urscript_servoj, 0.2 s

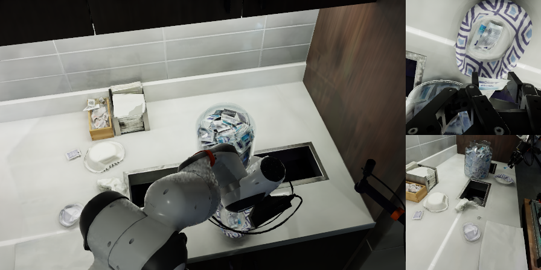R joints -39 -15 -11 -150 27 139 -94, 327 -300 139, 31 13 -94, -41 91 -1, 41. Camera -359 -95 1322, 63 -8 -77, -13 -99 0
servoj([-0.6779, -0.2567, -0.1903, -2.6134, 0.4640, 2.4253, -1.6383])
rq_move(137)

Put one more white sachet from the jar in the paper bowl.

servoj([-0.6664, -0.2057, -0.1990, -2.6823, 0.5670, 2.5540, -1.6514])
rq_move(248)
